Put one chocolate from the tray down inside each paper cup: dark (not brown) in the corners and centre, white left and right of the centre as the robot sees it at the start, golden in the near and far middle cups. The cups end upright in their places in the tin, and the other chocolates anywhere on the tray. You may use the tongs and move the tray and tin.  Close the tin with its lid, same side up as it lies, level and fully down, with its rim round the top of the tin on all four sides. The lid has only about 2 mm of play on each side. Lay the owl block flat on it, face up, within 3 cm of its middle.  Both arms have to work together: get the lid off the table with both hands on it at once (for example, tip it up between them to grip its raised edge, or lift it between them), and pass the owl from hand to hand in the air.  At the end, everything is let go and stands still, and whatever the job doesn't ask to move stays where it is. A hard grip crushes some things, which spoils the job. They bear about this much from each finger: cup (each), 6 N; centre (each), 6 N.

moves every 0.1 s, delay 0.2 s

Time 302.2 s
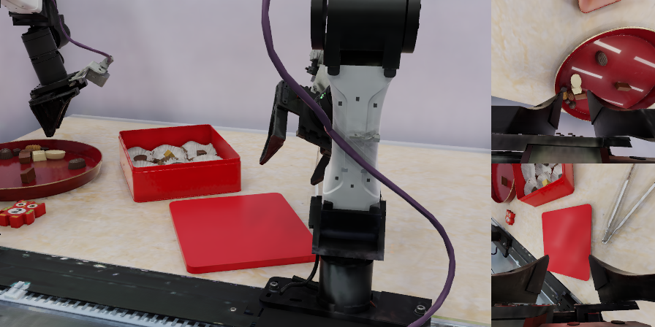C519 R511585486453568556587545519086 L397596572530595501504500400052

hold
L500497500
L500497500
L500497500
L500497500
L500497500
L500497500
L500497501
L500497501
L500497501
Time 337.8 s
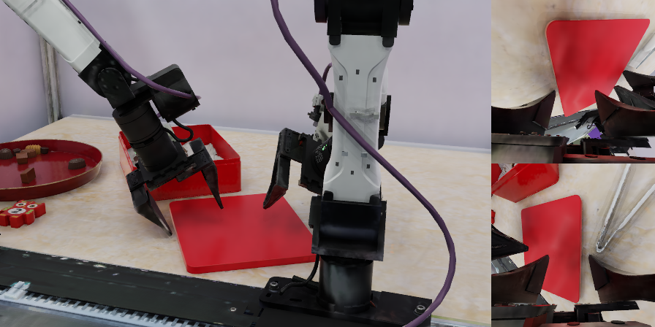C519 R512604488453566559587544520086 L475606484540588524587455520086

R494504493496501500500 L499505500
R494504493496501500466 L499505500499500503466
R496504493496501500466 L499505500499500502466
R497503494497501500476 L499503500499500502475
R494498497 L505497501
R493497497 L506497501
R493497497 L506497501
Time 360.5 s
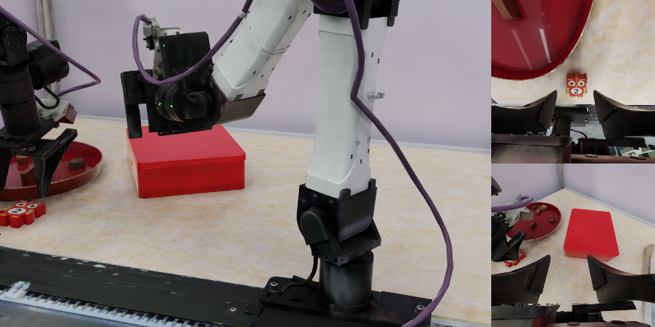C519 R458572507461520590592500540081 L403603501506598520595501468079

L506515509503500498500
L505515507503500498500
L504511506503500498500
L504506506503500498500
L505501507
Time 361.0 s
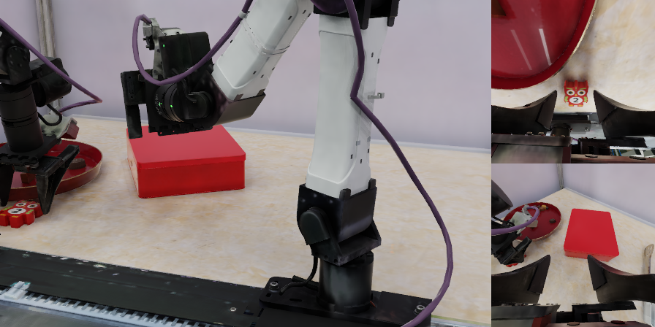C519 R458572507461520590592500540081 L403609501507598521595500468079

L504500506
L503500505
L502500504
L502500503501500500460
L501500502500499500460
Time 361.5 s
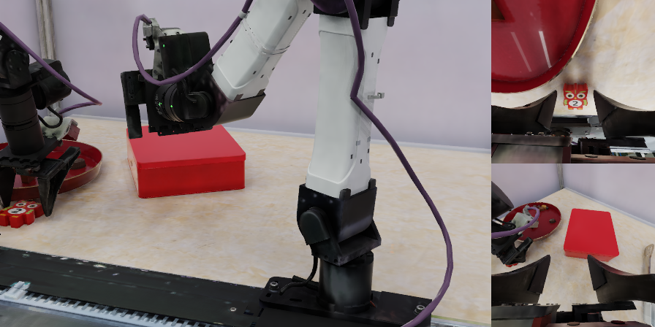C519 R458572507461520590592500540080 L404610502508597523595500468074

L501500502500499500461
L501499502500500500483
L501499502500500500483
L500499501500500500483
L501484501
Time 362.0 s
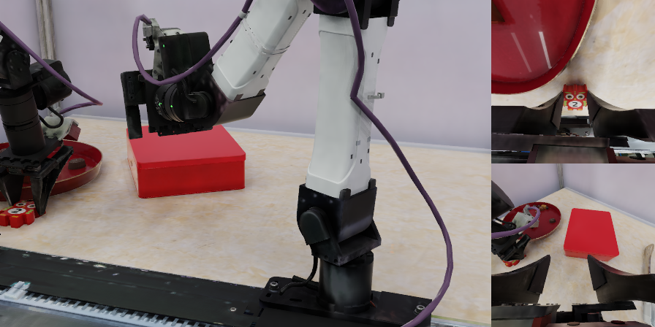C519 R458572507461520590592500540080 L404610502508597522595500468048

L501469501
L501459502
L502451503
L500450499
L498455495497500502490
L506459499497494502490
L514464504497488502490
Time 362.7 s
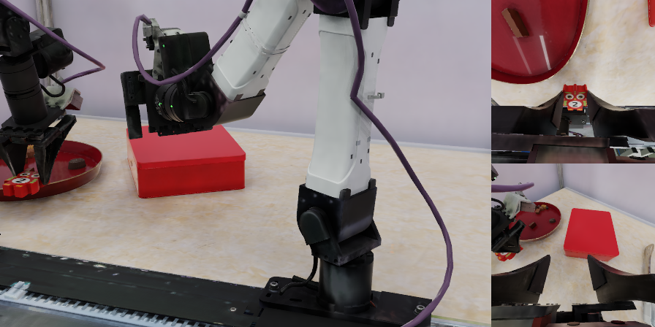C519 R458572507461520590592500540080 L407594506510596525595499468048

L512476503497489502490
L517485509497485503490
L520492513498482503490
L521492515499483502490
L527492519501481501490
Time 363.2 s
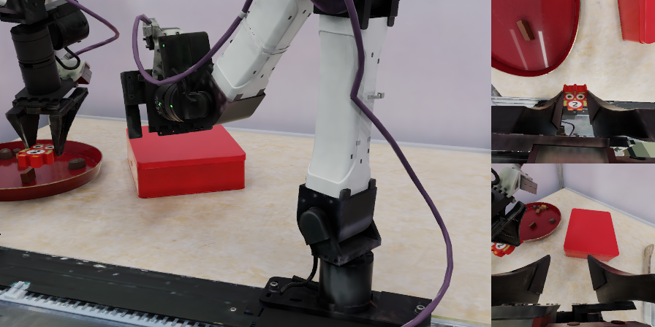C519 R458572508461520590592500540081 L414586509505597523598499479048

L528491521501479500490
L526490521502481500490
L529492522501480500490
L528492522501479501490
L525491520501481501490
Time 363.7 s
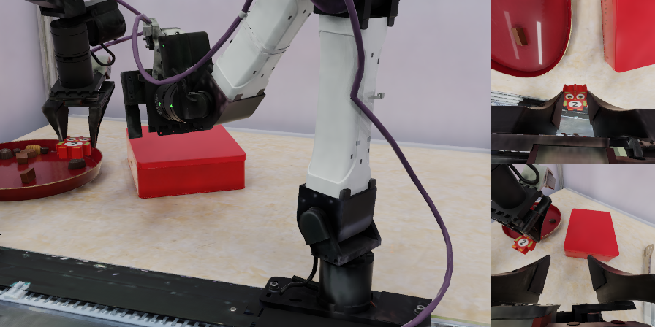C519 R458572508461520590592500540081 L426585517501597523600499499048

L527492520501480502490
L523492518501481502490
L523492518501481502490
L513494511500486502490
R498502505 L508494508500488503490
